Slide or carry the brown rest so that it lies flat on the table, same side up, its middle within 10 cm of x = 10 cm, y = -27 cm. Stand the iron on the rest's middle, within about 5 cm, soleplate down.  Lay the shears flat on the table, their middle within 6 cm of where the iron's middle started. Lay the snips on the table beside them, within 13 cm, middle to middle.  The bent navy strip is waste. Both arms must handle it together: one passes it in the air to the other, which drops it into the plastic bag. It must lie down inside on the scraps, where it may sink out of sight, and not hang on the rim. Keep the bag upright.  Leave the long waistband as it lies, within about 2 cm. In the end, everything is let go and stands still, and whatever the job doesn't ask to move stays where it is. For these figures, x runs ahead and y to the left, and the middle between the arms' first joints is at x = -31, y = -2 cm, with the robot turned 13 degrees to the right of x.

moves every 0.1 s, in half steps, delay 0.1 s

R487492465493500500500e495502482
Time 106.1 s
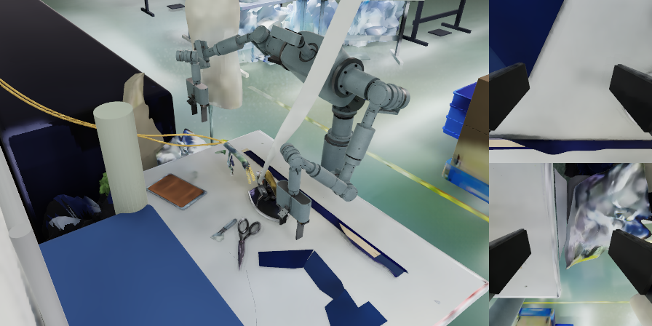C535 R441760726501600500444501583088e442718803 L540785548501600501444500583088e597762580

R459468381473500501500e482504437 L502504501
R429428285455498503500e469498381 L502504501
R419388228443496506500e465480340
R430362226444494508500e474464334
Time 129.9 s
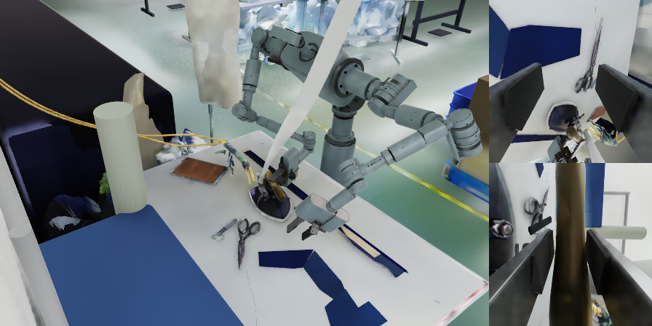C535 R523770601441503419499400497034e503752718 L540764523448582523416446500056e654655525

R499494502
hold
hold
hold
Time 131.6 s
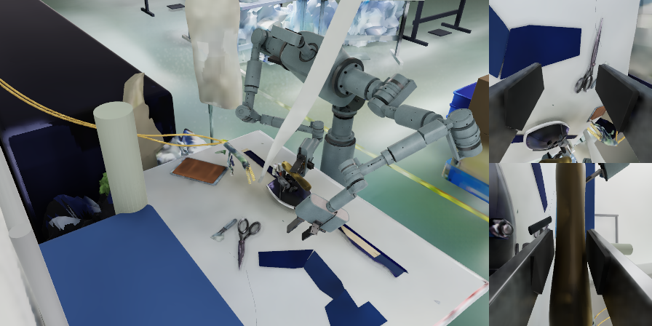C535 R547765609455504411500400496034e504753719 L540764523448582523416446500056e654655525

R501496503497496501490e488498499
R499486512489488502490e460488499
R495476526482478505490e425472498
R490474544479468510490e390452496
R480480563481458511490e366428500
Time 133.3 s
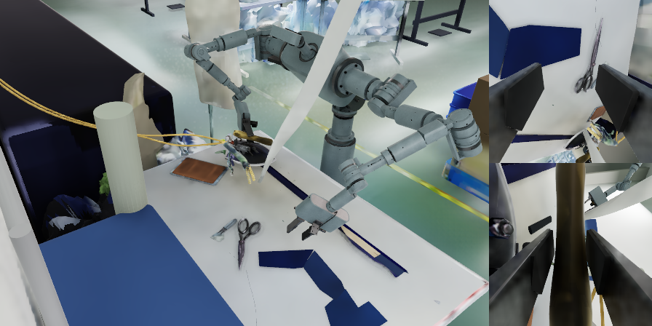C535 R504760675522517404499402482034e437677736 L540764523448582523416446500056e654655525

hold
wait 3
R483504496497502501490e499500502
R446514488494504501490e497498505
R398524483493508503490e495492511
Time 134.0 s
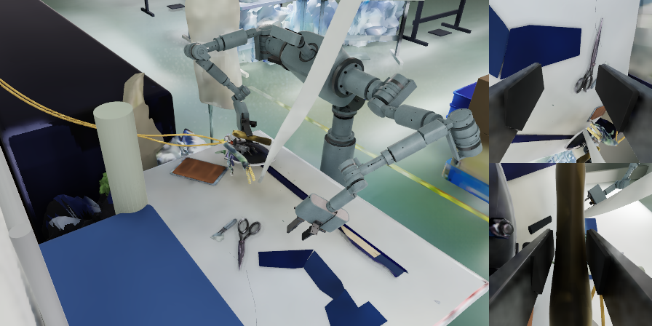C535 R502761674521516404497402483034e437677736 L540764523448582523416446500056e654655525

R361528482489508505490e494490513
R340522485487506506490e492490516
R335512491488502507490e492490516
R345500498491498506490e493488517
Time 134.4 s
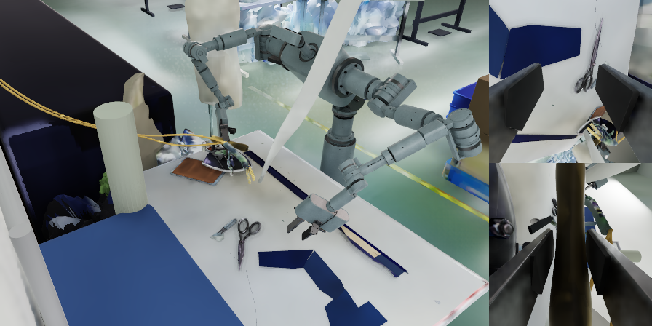C535 R473765670516509402498400491034e436675738 L540764523448582523416446500056e654655525

R368492503492494504490e493490514
R400488506495494504490e495494511
R440492503498496503490e498494506
R477496502e499498502
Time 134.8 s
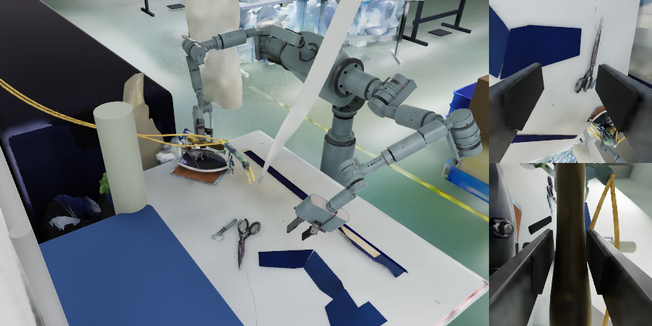C535 R448764671520505402501400495034e434673741 L540764523448582523416446500056e654655525

R494498501
hold
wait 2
R498508492500498500490
R497518486500496500490
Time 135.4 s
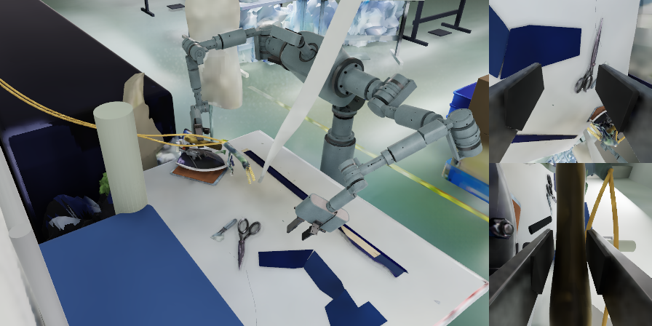C535 R447764671520505402501400495034e434674741 L540764523448582523416446500056e654655525

R497524483500494500490
R499524483
R499522483500496500490
R498522484500496500490
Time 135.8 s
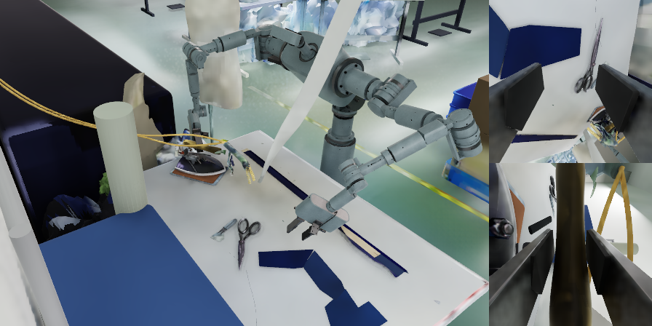C535 R446768668524504403502400496034e435678740 L540764523448582523416446500056e654655525

R500500500500500500490
R500500500500500500490
R502492504
R500494507
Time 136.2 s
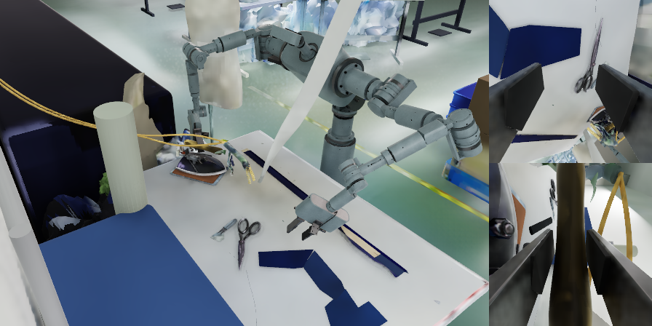C535 R447768668525505403502400496034e435678740 L540764523448582523416446500056e654655525

hold
hold
hold
R498492496
R497486493
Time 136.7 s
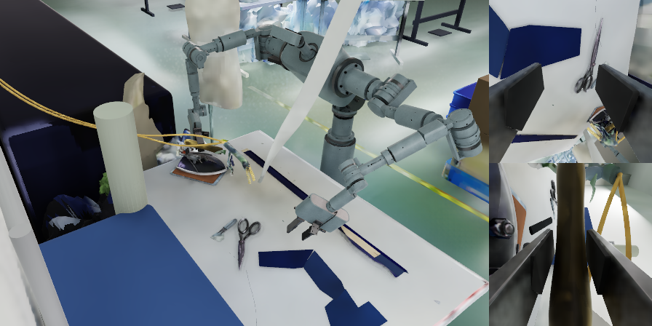C535 R447768669525505403502400495034e435677740 L540764523448582523416446500056e654655525

R496490488
R494496484
R496500485
R496504488
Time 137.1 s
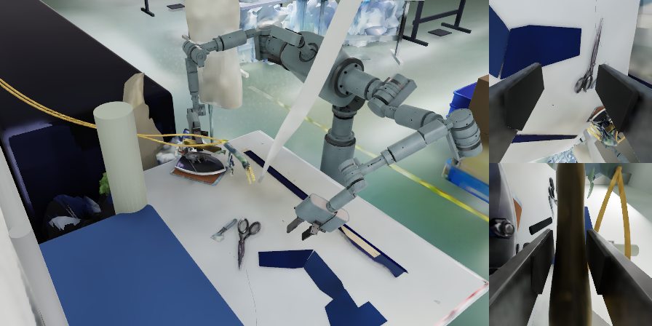C535 R446766667525505403502400495034e435676739 L540764523448582523416446500056e654655525

R499510494
R500514500
R506518506
R512520511
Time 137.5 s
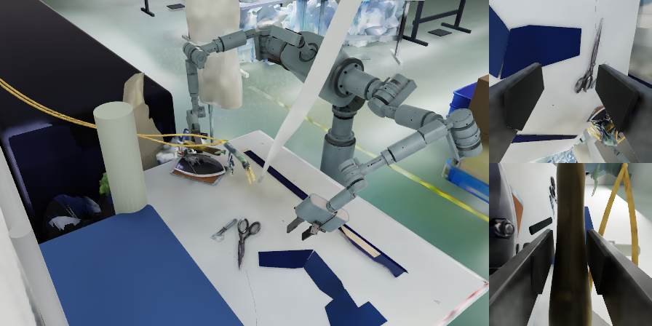C535 R446768666525505403502400495034e435677739 L540764523448582523416446500056e654655525

R509514508
R504508505501498498520
R502504501501498498520
R502504501501500498514
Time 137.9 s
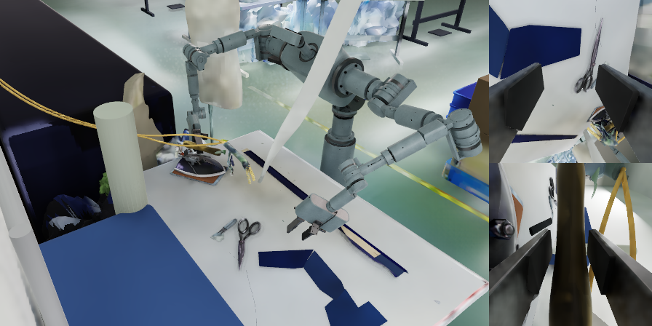C535 R446769666525503403503400497046e435679739 L540764523448582523416446500056e654655525

hold
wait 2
R502500511
R506500523
R508502527
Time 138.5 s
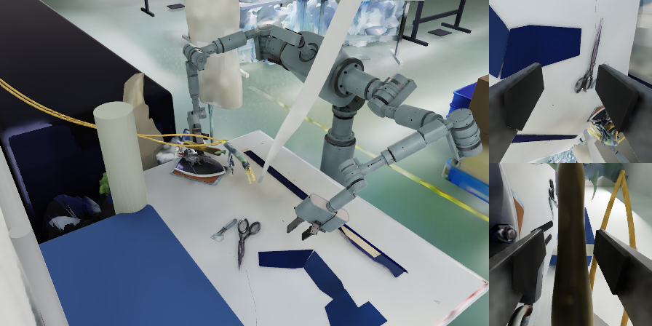C535 R447769667525503403502400497053e435679739 L540764523448582523416446500056e654655525

R508502527
R508500527
R507500529
R507502529
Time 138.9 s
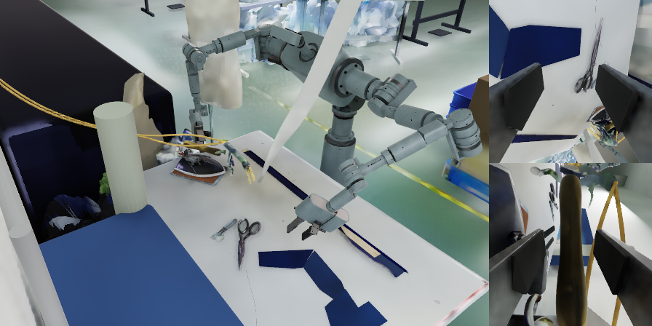C535 R449768673525503403502400497053e434680742 L540764523448582523416446500056e654655525

R508502527
R505500518
R502488508500500500526
R501478506500500500526
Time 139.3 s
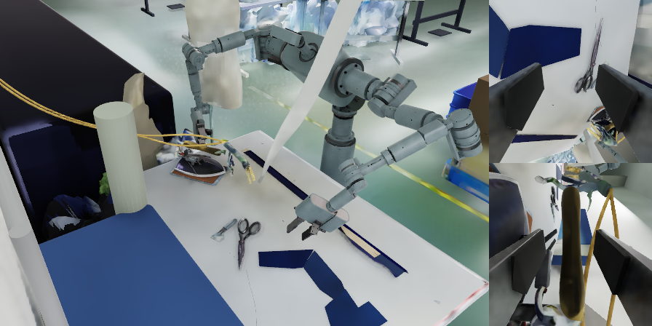C535 R451768677526503403501400497061e433679744 L540764523448582523416446500056e654655525

R500472507500500500511
R501472506
R501472506
R501472506
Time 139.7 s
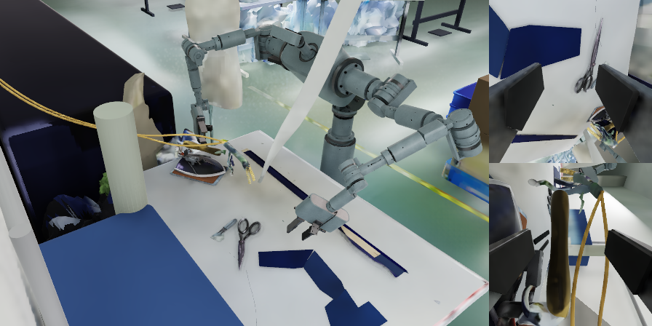C535 R451763679526503403501400497079e433674744 L540764523448582523416446500056e654655525

R501472506
R501472506
R499482504
R499494502
